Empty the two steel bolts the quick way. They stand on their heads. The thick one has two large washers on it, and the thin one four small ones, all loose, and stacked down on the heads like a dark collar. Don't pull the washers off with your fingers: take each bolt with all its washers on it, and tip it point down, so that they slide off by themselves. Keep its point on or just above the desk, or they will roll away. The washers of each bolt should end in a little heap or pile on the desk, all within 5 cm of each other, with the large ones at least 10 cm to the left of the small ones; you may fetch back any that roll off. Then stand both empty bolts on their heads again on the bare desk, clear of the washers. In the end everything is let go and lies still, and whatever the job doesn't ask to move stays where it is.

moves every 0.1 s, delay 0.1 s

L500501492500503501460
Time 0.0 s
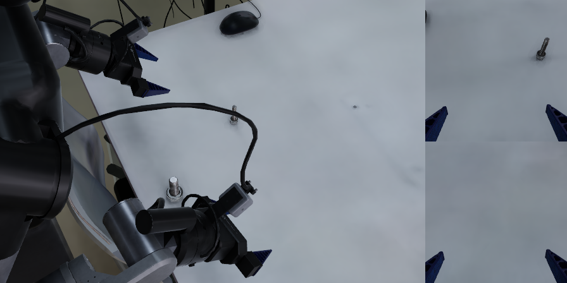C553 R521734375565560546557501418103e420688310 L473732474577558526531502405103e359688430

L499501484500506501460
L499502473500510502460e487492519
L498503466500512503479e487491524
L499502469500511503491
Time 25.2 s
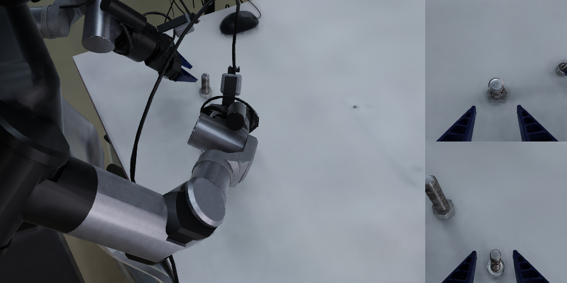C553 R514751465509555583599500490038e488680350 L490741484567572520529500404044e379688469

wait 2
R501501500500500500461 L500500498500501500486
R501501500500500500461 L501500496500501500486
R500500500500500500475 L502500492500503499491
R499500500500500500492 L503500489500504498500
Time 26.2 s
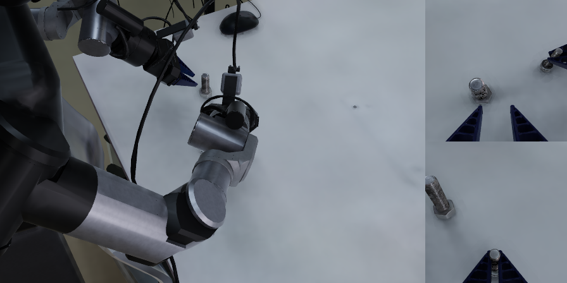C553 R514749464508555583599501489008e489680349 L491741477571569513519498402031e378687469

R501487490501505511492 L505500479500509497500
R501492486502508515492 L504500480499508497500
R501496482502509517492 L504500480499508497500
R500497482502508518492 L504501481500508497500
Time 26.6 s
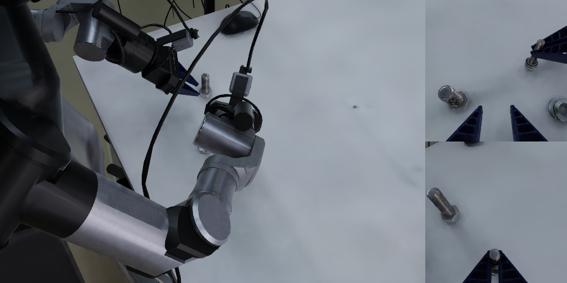C553 R514746458506555584596521480008e490680343 L493740468575566503507497400031e377686470

R502496482501508518492 L504501480500509497500
R502497482501509517492 L504500480500509497500
R502496482502509518492 L505499481500508497500
R501497482502509518492 L505500480500508497500
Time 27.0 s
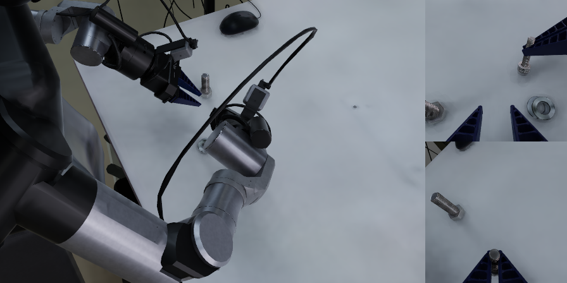C553 R514745451501554584583546469008e491680336 L495741460578563494495496400031e377685472

R503497482502509517492 L505500480500509497500
R500497482502509518492 L505500481500509497500
R502497481501509518492 L506499481500509497500
R502497482501508518492 L505500480500508497500
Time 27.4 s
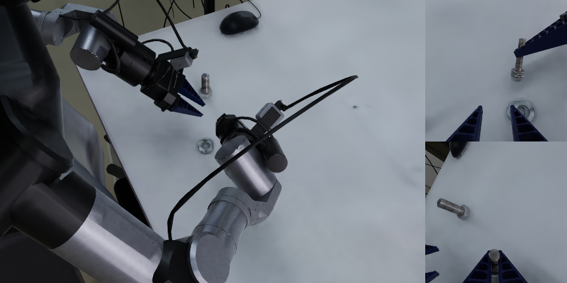C553 R514744443499552585564566461008e489681329 L496740452579559484483496402031e379684474

R502497482502509518492 L505499481500508497500
R502498481501509518492 L505500480499509497500
R502498481501509517492 L506499481500509496500
R502497482502509517492 L505500481500508497500
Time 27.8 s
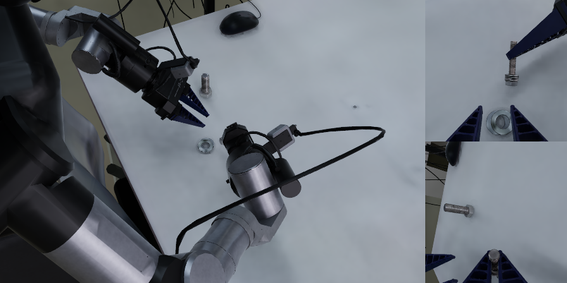C553 R515743436496550587540580456008e488681324 L498740444579556474471497404031e382682477

R501498481502509518492 L505500481500508497500
R502498481501509518492 L506499481500509496500
R503498481501509518492 L505500481500509497500
R503498481501509518492 L505500482500508497500
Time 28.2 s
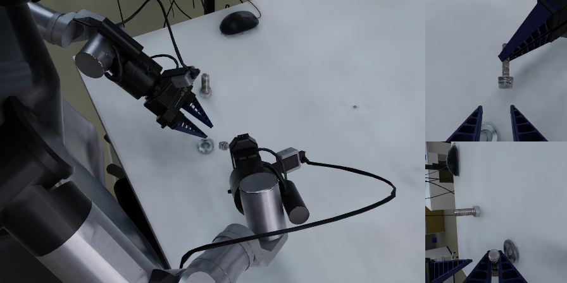C553 R515741429494546588512588454008e486682319 L500740436577552464459497409031e386681480

R502500488501505510492 L503500489500505498500
R502500490501505508492 L503500491501504498500
R501498489501506511492 L503500489501505498500
R501498488501505511492 L504499487500505498500
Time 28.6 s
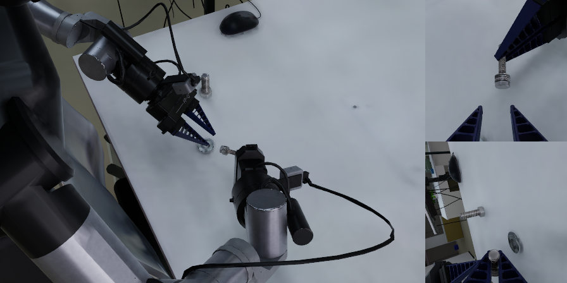C553 R515741424495545589493589455008e484682316 L501740430576550458453498412031e390680482

R501498494501503506492 L503500494500503498500
R501500494500503505492 L502500495500503498500
R501499494500503506492 L502501495501503499500
R502498494501503506492 L503500494501503499500
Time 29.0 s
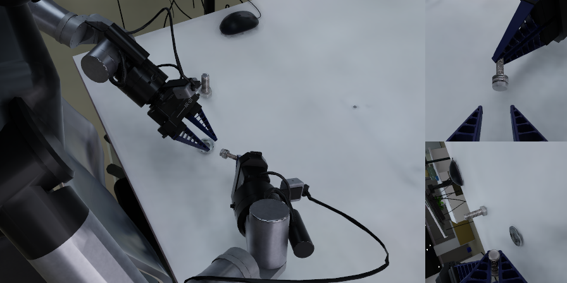C553 R515741421494543590483588456008e483682314 L502740428575548455449499414031e393679483

R501499494501503506492e495503498 L502500494500503499500
R501500493500503506492 L502499494500503498500
R501499494501503506492 L502500495500503498500
R501499496501502503492 L502500496
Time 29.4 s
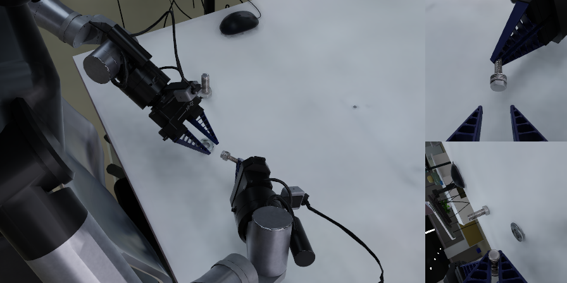C553 R515740419494542591474587458008e482682313 L502739425574547452446499416031e395678484

R501501498
hold
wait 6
L503500498
L505500496
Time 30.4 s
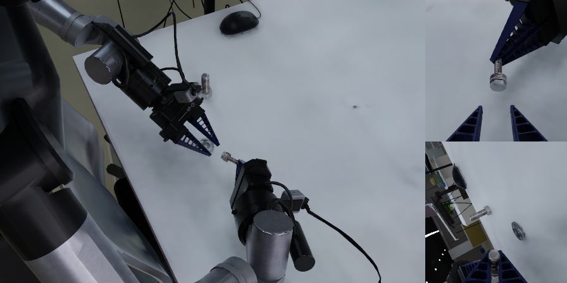C553 R516740418495542591473587458008e481682313 L503740424574546451445500416031e397678484

L506500495
L506500496
L506499497
L505499497
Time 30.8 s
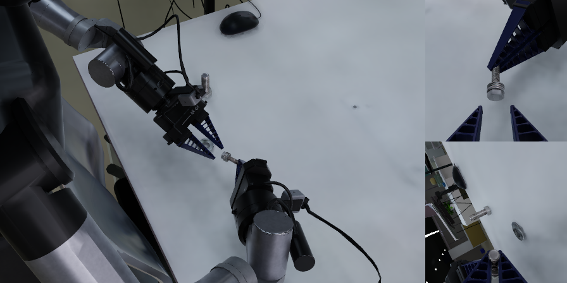C553 R516740418495542591473587458008e481682313 L505739422574546451445500417031e398679482

L505500497
L505500497
L503500499
hold
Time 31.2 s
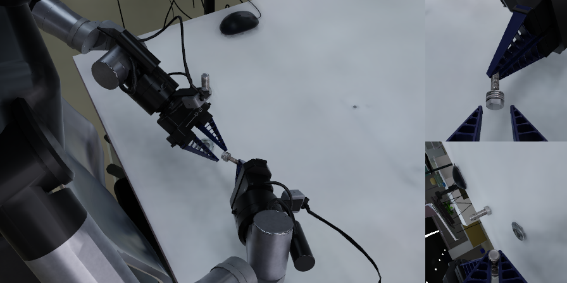C553 R516740418495542591473587458008e481682313 L507739421574546451445500417031e399680481

hold
hold
hold
L500501500500500501470
L500501500500500501470
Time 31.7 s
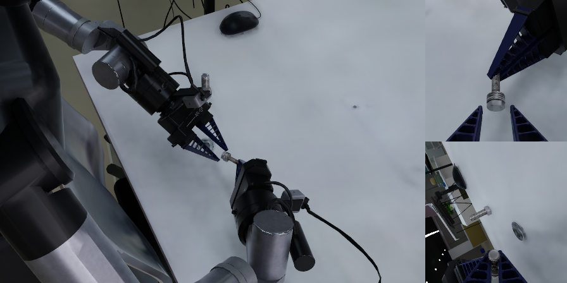C553 R516740418495542591473587458009e481682313 L507739421574547451445500416018e400680481

L501500500500500500483
L500500500500500500483
L500500500500500500483
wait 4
R500499498500500501530
R500499497500500501530
R500495486499500500523
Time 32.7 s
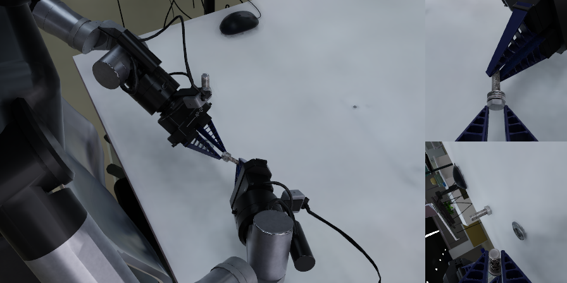C553 R516740418494541591472587459033e481682311 L507739421574547451445500416018e400680481

R499491476499500500505
R499488469 L500509500502500502490
R498487467 L501517500503500504490
R499489470 L501517500502500504490
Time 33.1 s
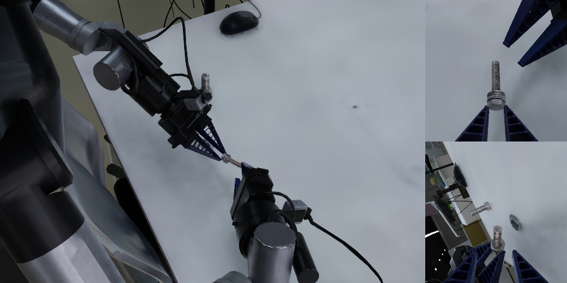C553 R516735407494542591472586458037e479678303 L507743421572550452445500416018e401681480

R498489470 L502523501504500506490
R498487468 L501530501506500509490
R499489470 L502528500506500509490
R499494484 L502517500508500511490
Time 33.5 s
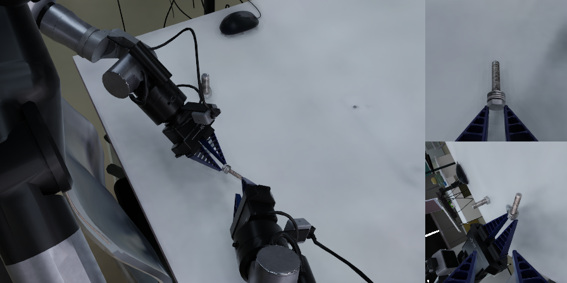C553 R515731395495542591472586458037e477675295 L507753421566561456445499416018e406683476

R499499495 L502508500510500514490
Re497503501 L506495498510500514490
L507489497510500514490
L506489497510501514490
